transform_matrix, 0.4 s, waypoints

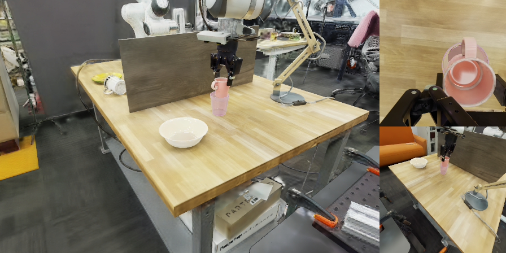R 662 -59 133, -2 13 -99, 100 4 -2, 63. Camera 13 547 421, 72 -50 -48, -58 -82 -2
matrix: -0.037 0.999 -0.024 0.662 0.990 0.040 0.135 -0.059 0.136 -0.019 -0.991 0.133; gripper: 0.063

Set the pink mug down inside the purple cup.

matrix: -0.048 0.999 -0.010 0.667 0.973 0.049 0.224 -0.056 0.224 0.001 -0.975 0.113; gripper: 0.024
